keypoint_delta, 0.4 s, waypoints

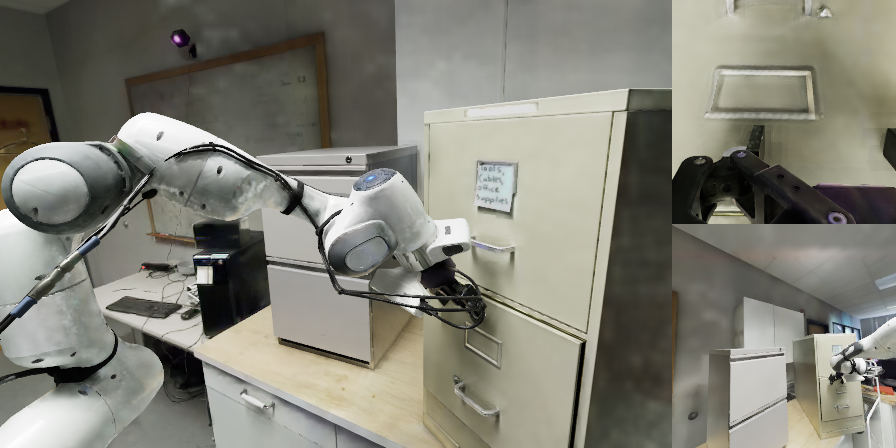R 229 353 667, 51 82 25, -43 -1 90, 83. Camera 738, -1 24 97, 100 5 0

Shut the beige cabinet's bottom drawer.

R517486510511492499507494508
